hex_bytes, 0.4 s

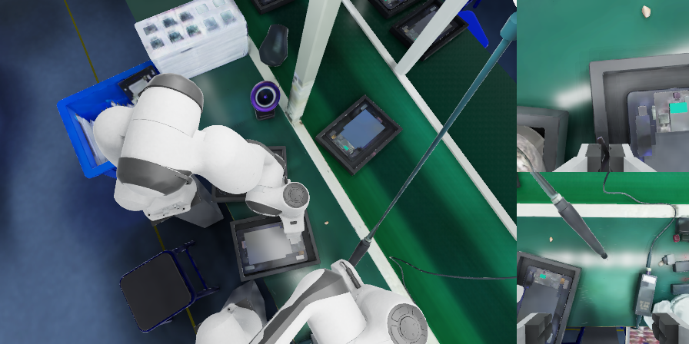R 243 764 -119, 2 100 0, 47 -1 -88, 78. L 106 1000 134, 2 100 -1, 13 -1 -99, 6. Camera 1072, 0 96 27, 100 0 0

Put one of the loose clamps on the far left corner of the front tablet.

8008008008008008000008B399F85D814805764F12
